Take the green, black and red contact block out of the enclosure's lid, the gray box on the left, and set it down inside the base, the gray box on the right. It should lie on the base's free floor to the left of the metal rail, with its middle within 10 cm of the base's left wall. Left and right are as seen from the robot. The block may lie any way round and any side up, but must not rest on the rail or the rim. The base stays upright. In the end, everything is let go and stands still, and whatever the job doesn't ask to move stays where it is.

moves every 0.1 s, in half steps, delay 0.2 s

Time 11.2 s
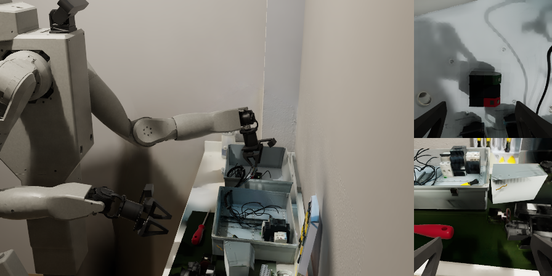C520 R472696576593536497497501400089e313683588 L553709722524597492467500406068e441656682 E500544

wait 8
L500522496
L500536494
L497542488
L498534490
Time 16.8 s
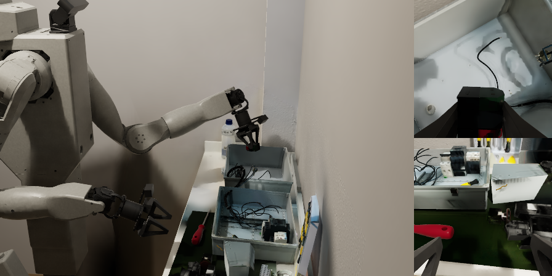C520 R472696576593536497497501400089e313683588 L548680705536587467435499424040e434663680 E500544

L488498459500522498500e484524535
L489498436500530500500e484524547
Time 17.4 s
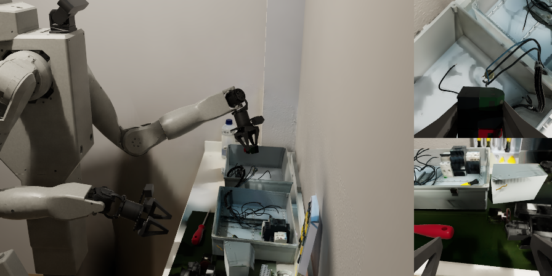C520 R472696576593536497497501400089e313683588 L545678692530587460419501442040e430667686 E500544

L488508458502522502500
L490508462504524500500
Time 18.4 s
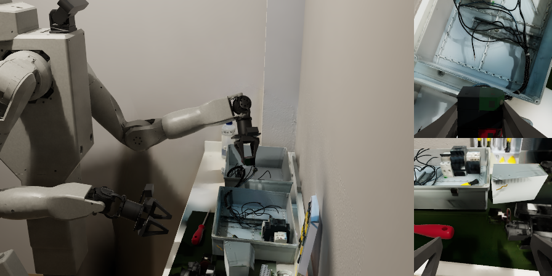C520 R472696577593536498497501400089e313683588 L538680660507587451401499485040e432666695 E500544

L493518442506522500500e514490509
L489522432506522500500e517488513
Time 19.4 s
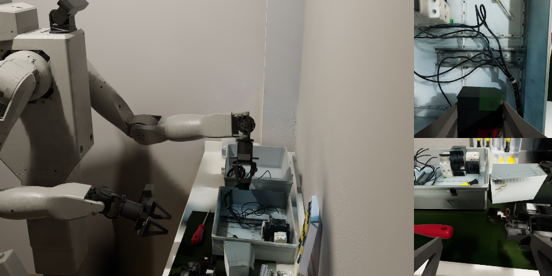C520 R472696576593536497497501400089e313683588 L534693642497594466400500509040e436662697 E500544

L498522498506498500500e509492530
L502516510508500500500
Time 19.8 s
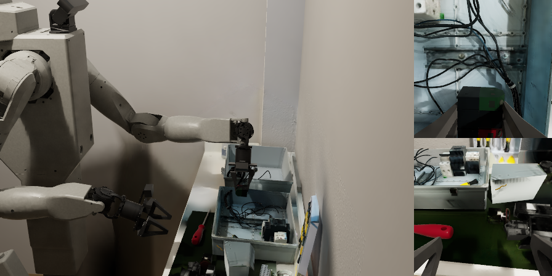C520 R472696576593536497497501400089e313683588 L533698640496596471400499509040e437661700 E500544

L500518500506498498500e507494518
L498516500e509492522
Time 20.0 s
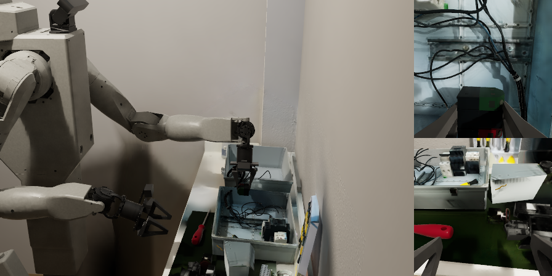C520 R472696576593536497497501400089e313683588 L534698642498596472400500508040e438661701 E500544

L502506506
L513494513
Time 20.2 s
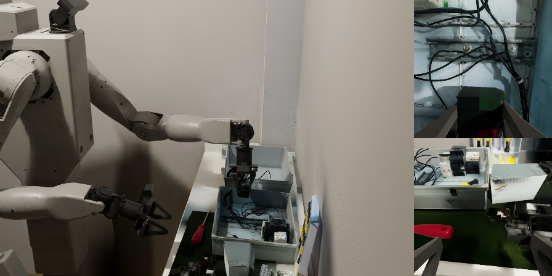C520 R472696576593536497497501400089e313683588 L532701639497597474400499510040e438660702 E500544

L508496510
hold
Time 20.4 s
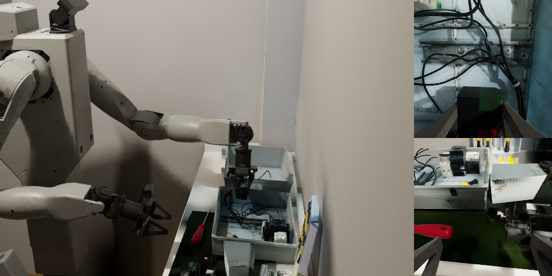C520 R472696576593536497497501400089e313683588 L533700641498597474400500509040e438660703 E500544

L502504502
L500504500
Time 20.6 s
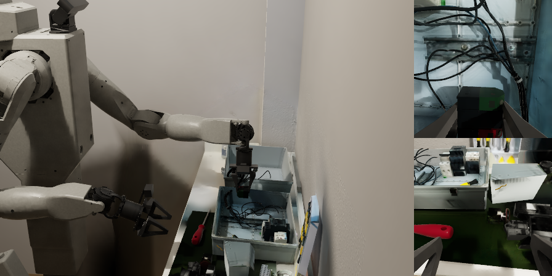C520 R472696576593536497497501400089e313683588 L533700641498597474400500508040e439660704 E500544

hold
hold
L500504500
L500504500
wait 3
L496532502
L492558504500502502500
L488556505
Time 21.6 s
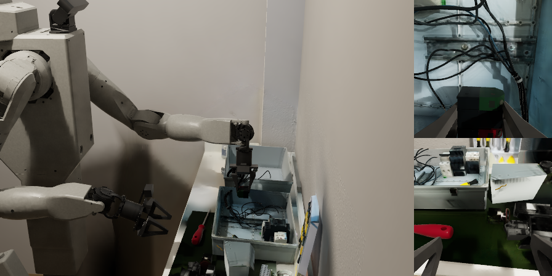C520 R472696576593536497497501400089e313683588 L534702641499597474400502508040e438660704 E500544

L490554502
L496544496e500502506
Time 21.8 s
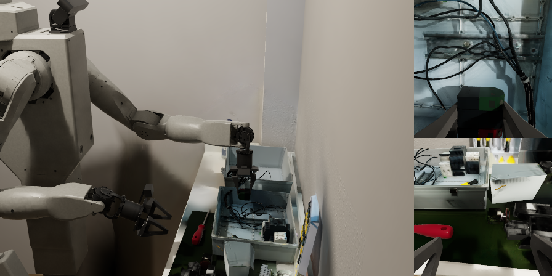C520 R472696576593536497497501400089e313683588 L533707643498597475400500508040e437661703 E500544

L500536494e504498508
L500526502
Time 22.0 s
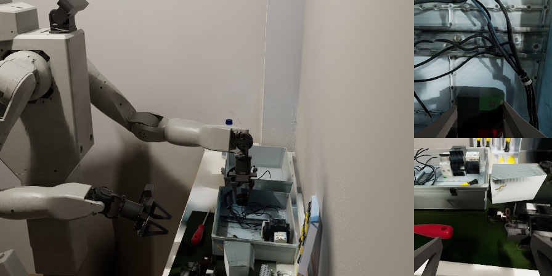C520 R472696576593536497497501400089e313683588 L533712642498597475400500508040e437662703 E500544

L504520508
L502518504
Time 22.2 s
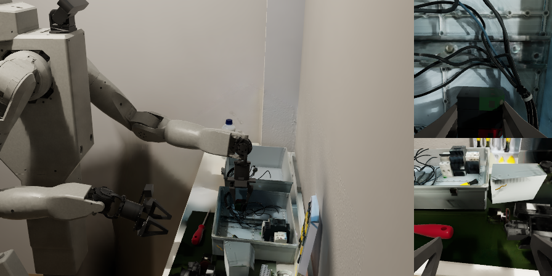C520 R472696576593536497497501400089e313683588 L532715641497597475400499509040e437662704 E500544

L500520500
L500518498
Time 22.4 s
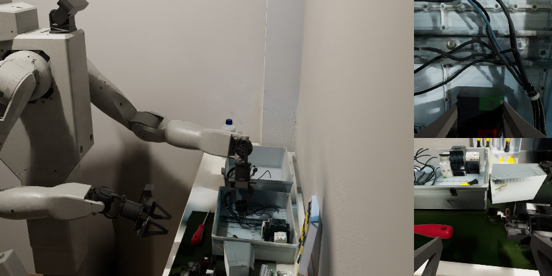C520 R472696576593536497497501400089e313683588 L533716642498597475400500508040e437662704 E500544

L498518496
L498518494
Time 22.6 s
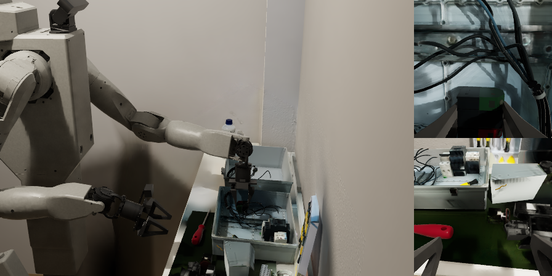C520 R472696576593536497497501400089e313683588 L533717643498597475400500508040e437662703 E500544

L498516496e504500506
L498510498e504498508
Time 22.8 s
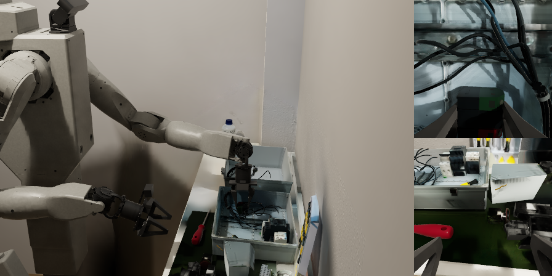C520 R472696576593536497497501400089e313683588 L533718642498597475400500508040e437662703 E500544

L498504500
L498504502
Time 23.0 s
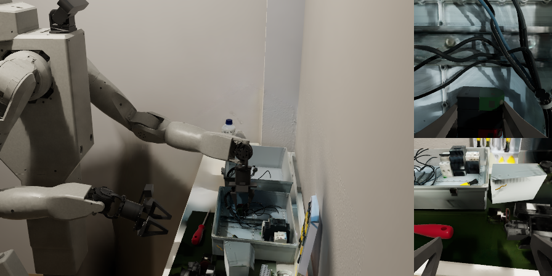C520 R472696576593536497497501400089e313683588 L533719641498597475400500509040e437661703 E500544

L498506502
L498504500
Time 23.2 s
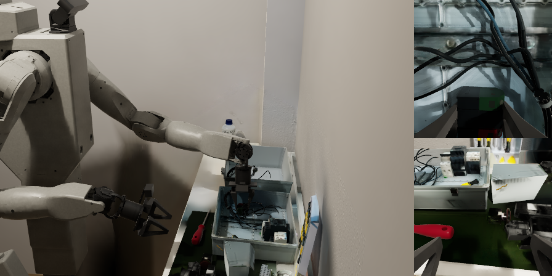C520 R472696577593536498497501400089e313683588 L533719642498597475400500509040e437661704 E500544

hold
hold
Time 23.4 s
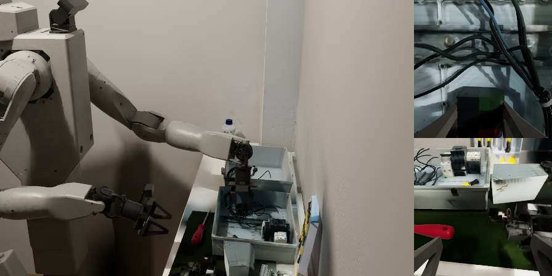C520 R472696577593536498497501400089e313683588 L533719642498597475400500509040e437661704 E500544

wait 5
L500504500
L500504500500500500516
L500504500500500500516
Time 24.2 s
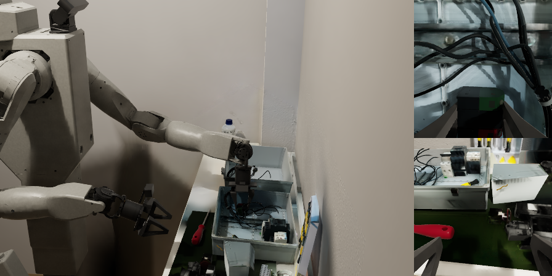C520 R472696577593536498497501400089e313683588 L533719642498597475400500508040e437661704 E500544

L500504500500500500511
hold
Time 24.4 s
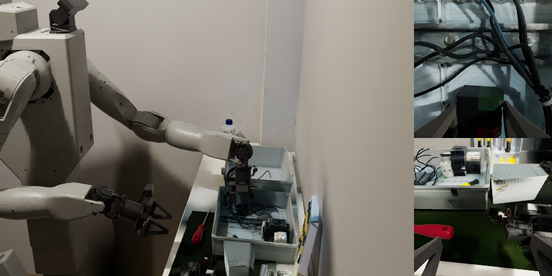C520 R472696577593536498497501400089e313683588 L533719643498597475400500508053e437661704 E500544

hold
hold
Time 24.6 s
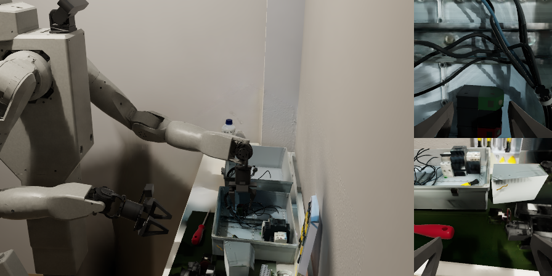C520 R472696577593536498497501400089e313683588 L533719643498597475400500508054e437661704 E500544

hold
L500476500
L500450500
L502422500
L508400500
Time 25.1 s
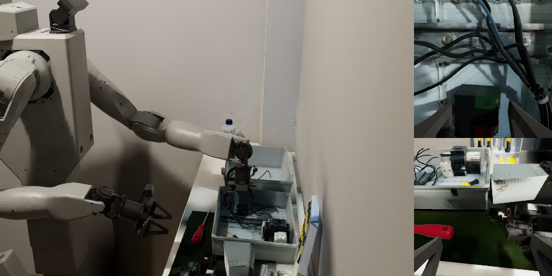C520 R472696577593536498497501400089e313683588 L531716643496597475400498509054e437661705 E500544

L506386502
L502382502e530458549
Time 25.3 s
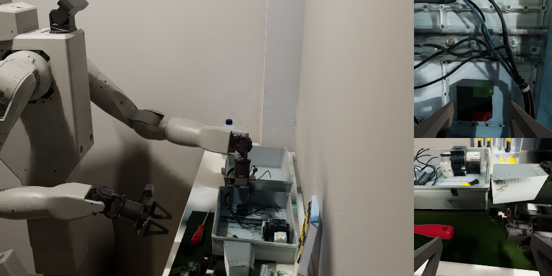C520 R472696577593536498497501400089e313683588 L531707642496597475400498509054e438659707 E500544

L492388504500500496535e531454557
L489388513502500498535
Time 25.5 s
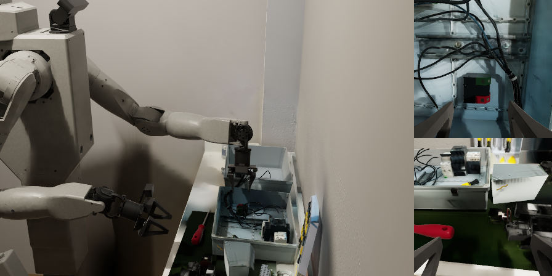C520 R472696577593536498497501400089e313683588 L531695641497597474400499508054e441655711 E500544

L499430512502498496522
L502478504500500498505
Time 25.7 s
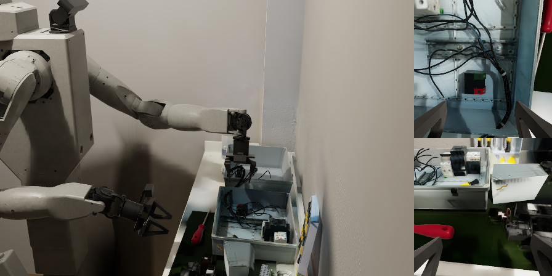C520 R472696577593536498497501400089e313683588 L529684642496597475400499509084e444651716 E500544

L500508500
L496514498
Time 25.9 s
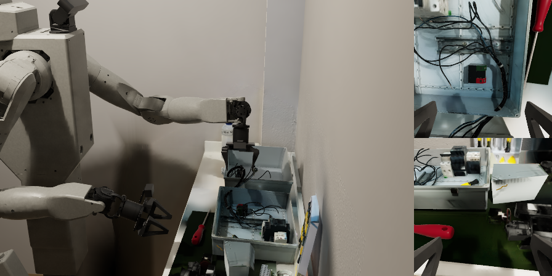C520 R472696577593536498497501400089e313683588 L530678643498597474400501508088e445649718 E500544

L498508498
L500504498
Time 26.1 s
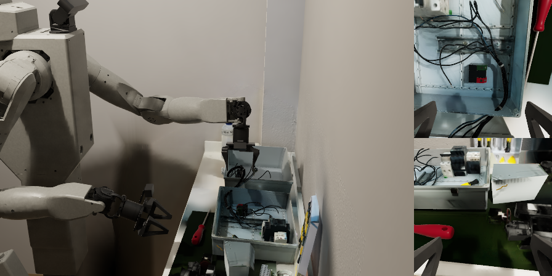C520 R472696577593536498497501400089e313683588 L530680643498597475400500508088e444650718 E500544

L500504498
L500504498
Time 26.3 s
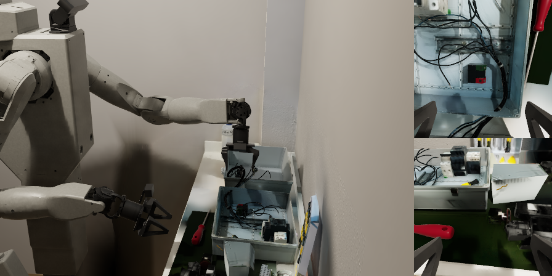C520 R472696577593536498497501400089e313683588 L530680643498597475400500508088e444650718 E500544

L500504500
L500504500
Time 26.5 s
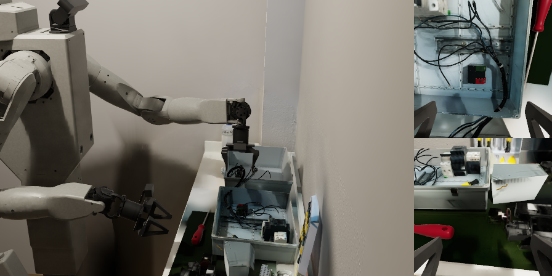C520 R472696577593536498497501400089e313683588 L530680643497597474400500508088e444650717 E500544

hold
hold
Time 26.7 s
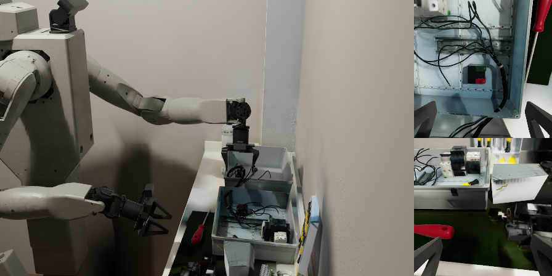C520 R472696577593536498497501400089e313683588 L530680643497597474400500508088e444650717 E500544

L500504500
hold
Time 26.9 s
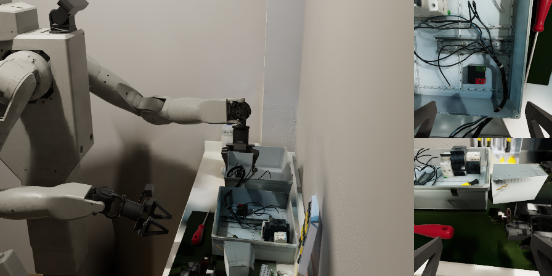C520 R472696577593536498497501400089e313683588 L530680643497597475400500508088e444650717 E500544

hold
hold
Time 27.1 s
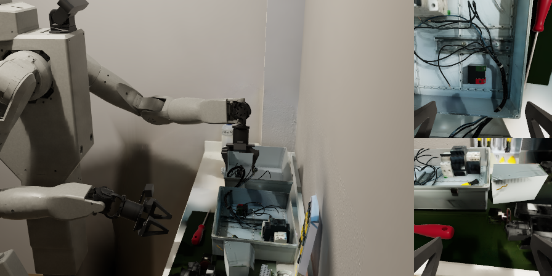C520 R472696577593536498497501400089e313683588 L530680643497597475400499508088e444650717 E500544

hold
hold
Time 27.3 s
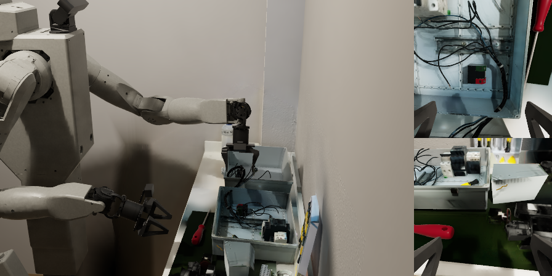C520 R472696577593536498497501400089e313683588 L530680643497597475400499508088e444650717 E500544

hold
hold
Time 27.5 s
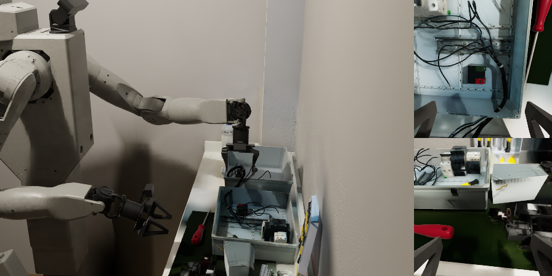C520 R472696577593536498497501400089e313683588 L530680643497597475400499508088e444650717 E500544

done
